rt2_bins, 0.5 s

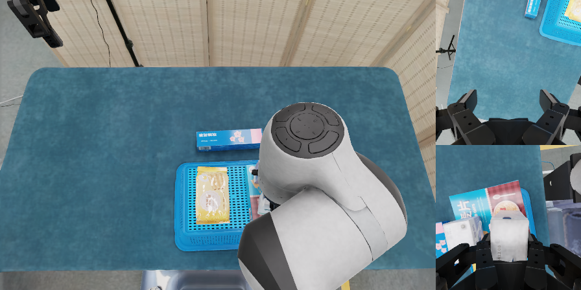R 313 -154 270, -3 -12 -99, -99 17 1, 38. L 599 266 470, 0 0 -100, -96 -27 0, 85. Camera 209 -27 830, 38 0 -92, -1 -100 0

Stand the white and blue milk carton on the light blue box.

0 128 128 118 128 128 128 255 128 128 128 128 128 128 1
